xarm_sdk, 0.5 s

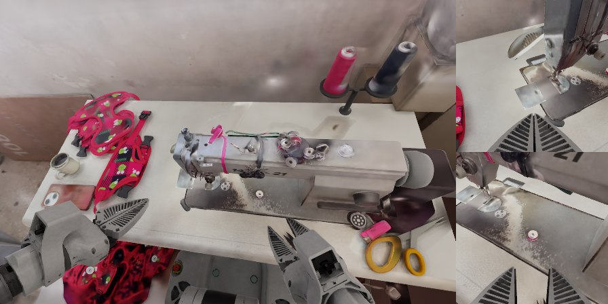R 430 -153 71, 58 35 -73, 51 -86 -1, 39. L 443 179 111, 67 -33 -67, -45 -89 0, 0. Camera 355 -113 594, 44 18 -88, 13 -98 -14
right.set_servo_cartesian([429.7, -153.3, 71.0, -179.3, -42.9, 30.1])
right.set_gripper_position(277)
left.set_servo_cartesian([442.6, 178.9, 110.6, 179.9, -48.1, -26.5])
left.set_gripper_position(0)

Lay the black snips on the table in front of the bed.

right.set_servo_cartesian([400.7, -191.0, 59.9, -180.2, -42.1, 39.8])
right.set_gripper_position(285)
left.set_servo_cartesian([442.4, 178.7, 110.8, 179.9, -48.1, -26.5])
